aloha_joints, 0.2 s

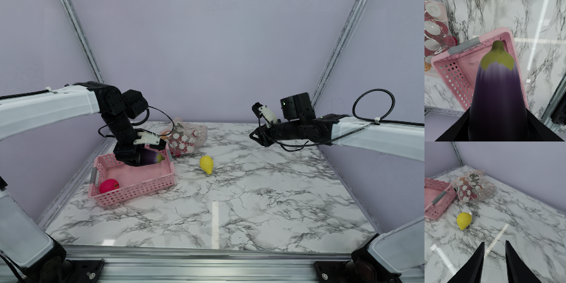R joints 28 89 65 -14 -9 -6, 391 -167 202, 63 50 -60, 62 -78 0, 30. L joints -25 99 89 -74 1 61, 306 257 160, 10 -5 -99, -99 -7 -9, 63. Camera -90 2 574, 76 -1 -65, 0 -100 2
[-0.431, 1.727, 1.549, -1.292, 0.013, 1.071, 0.67, 0.482, 1.548, 1.143, -0.247, -0.163, -0.111, 0.32]

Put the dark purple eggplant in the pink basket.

[-0.319, 1.696, 1.498, -1.262, 0.003, 1.110, 0.61, 0.482, 1.548, 1.143, -0.247, -0.163, -0.111, 0.32]
